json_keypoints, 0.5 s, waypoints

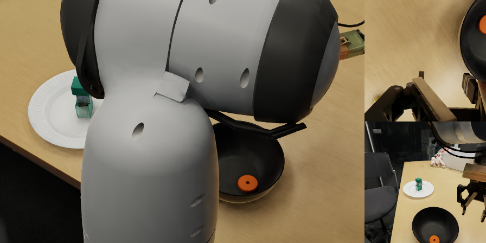R 437 -318 109, -16 1 -99, -13 99 4, 55. Camera -187 2 856, 63 -13 -77, -20 -98 0
{"arm": {"points": [456.4, -319.6, 227.1, 441.9, -355.3, 107.4, 431.9, -280.8, 110.1]}}

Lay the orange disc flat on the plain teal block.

{"arm": {"points": [378.7, -245.7, 225.6, 381.4, -283.9, 105.8, 351.2, -215.3, 106.7]}}
